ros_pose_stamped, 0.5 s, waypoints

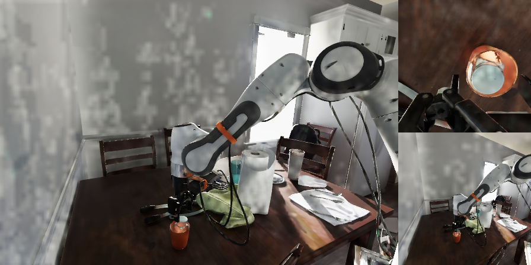R 615 96 127, -1 -1 -100, -8 100 -1, 73. Camera 185 571 588, 60 -77 -22, -79 -62 3
pose: {position: {x: 0.6154, y: 0.0957, z: 0.1271}, orientation: {x: 0.042, y: -0.999, z: 0.003, w: 0.006}}
gripper: {position: 0.0730}

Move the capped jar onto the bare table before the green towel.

pose: {position: {x: 0.6195, y: 0.0968, z: 0.1033}, orientation: {x: 0.042, y: -0.999, z: 0.000, w: 0.001}}
gripper: {position: 0.0722}
